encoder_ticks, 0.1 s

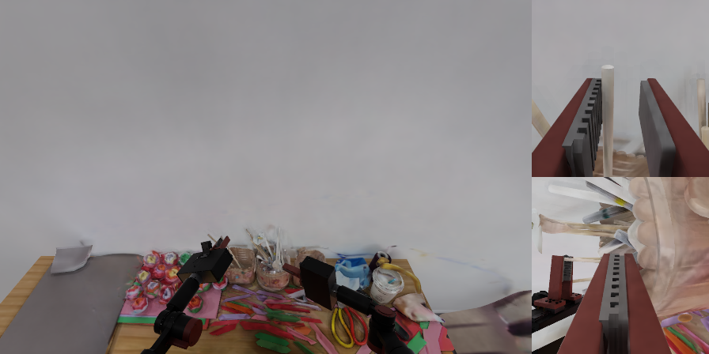R joints 115 -101 -70 -35 76 52 -30, 566 -62 109, 61 76 -24, -16 -19 -97, 0. L joints -88 -110 105 -71 12 -6 -22, 639 145 153, 93 -34 -16, -22 -84 49, 17. Torso joints 661. Base. Camera 103 -1 829, 79 0 -61, -1 -100 -1
3357,894,1248,1650,2911,2635,1707,0,1044,802,3246,1245,2184,1983,1800,17,661,0,0,2048

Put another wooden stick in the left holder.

3349,892,1244,1637,2902,2627,1722,0,1044,802,3246,1245,2184,1983,1800,19,661,0,0,2048
